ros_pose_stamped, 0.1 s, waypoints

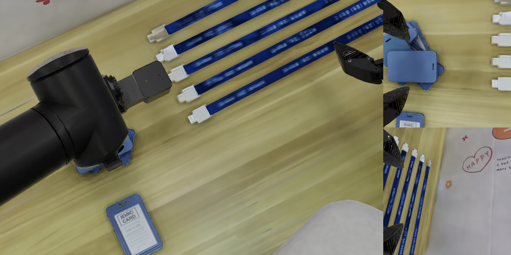R 377 -320 239, 78 26 -58, 28 -96 -5, 92. L 431 103 58, 4 4 -100, -100 -2 -4, 81. Camera 192 41 1020, 18 -9 -98, -44 -90 0
right_pose: {position: {x: 0.3771, y: -0.3197, z: 0.2388}, orientation: {x: -0.880, y: -0.117, z: -0.452, w: 0.086}}
right_gripper: {position: 0.0924}
left_pose: {position: {x: 0.4308, y: 0.1028, z: 0.0584}, orientation: {x: -0.716, y: 0.698, z: -0.001, w: 0.028}}
left_gripper: {position: 0.0810}

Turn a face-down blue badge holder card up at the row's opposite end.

left_pose: {position: {x: 0.4334, y: 0.1058, z: 0.0544}, orientation: {x: -0.710, y: 0.704, z: 0.001, w: 0.028}}
left_gripper: {position: 0.0824}
